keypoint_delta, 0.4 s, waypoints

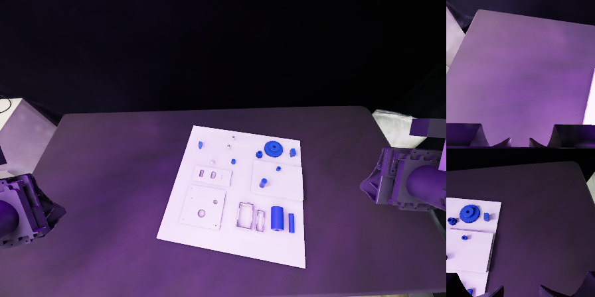R 319 377 134, 4 76 65, 100 0 -6, 46. L -323 372 80, -15 75 64, 97 0 23, 24. Camera 554, 0 85 52, 100 0 0

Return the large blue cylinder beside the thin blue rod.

R500497501495498502504498502 L500500500504500501496500499
